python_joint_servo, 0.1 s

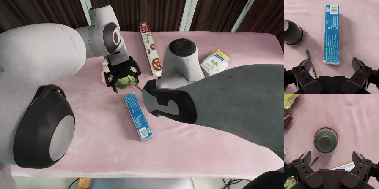R joints 5 4 9 -145 0 148 59, 443 -134 121, -1 1 -100, -100 -2 1, 85. L joints -18 30 2 -104 -20 110 109, 505 36 110, -45 -19 -87, -38 93 -1, 85. Camera 128 -33 872, 41 1 -91, -3 -100 -2
right.servo_j([0.085, 0.068, 0.163, -2.531, -0.002, 2.591, 1.021])
right.gripper.move(0.085)
left.servo_j([-0.306, 0.531, 0.036, -1.822, -0.355, 1.923, 1.894])
left.gripper.move(0.085)

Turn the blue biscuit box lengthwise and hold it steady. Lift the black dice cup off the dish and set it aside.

right.servo_j([0.091, 0.094, 0.163, -2.519, -0.026, 2.606, 1.053])
left.servo_j([-0.307, 0.556, 0.035, -1.788, -0.337, 1.885, 1.899])
